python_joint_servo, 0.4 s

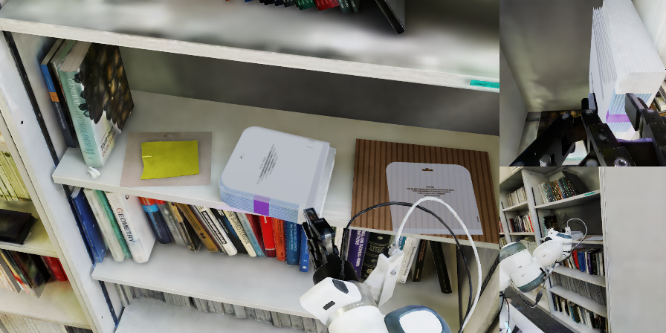R joints 84 -74 -80 -118 -149 177 -11, 655 -46 500, 94 34 -1, -1 -2 -100, 32. Camera -5 -4 1354, 68 7 -73, 9 -100 -1
arm.servo_j([1.471, -1.293, -1.401, -2.061, -2.604, 3.088, -0.199])
arm.gripper.move(0.032)

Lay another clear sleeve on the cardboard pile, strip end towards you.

arm.servo_j([1.506, -1.304, -1.401, -2.026, -2.599, 3.085, -0.201])
arm.gripper.move(0.024)
